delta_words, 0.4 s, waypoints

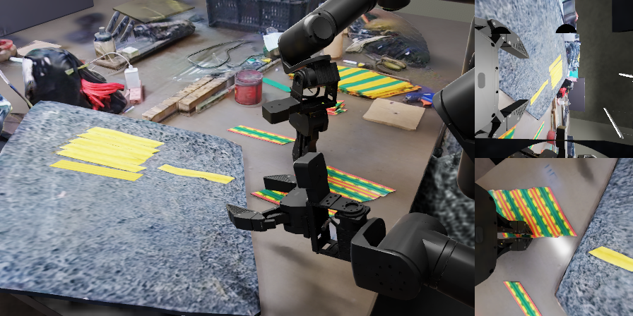R 164 675 940, 0 100 0, -47 0 88, 9. L 8 566 705, -74 28 61, 64 3 77, 108. Camera 701, 0 56 83, 100 0 0

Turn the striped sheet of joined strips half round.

R left 22 near 29 ccw 26 close 9
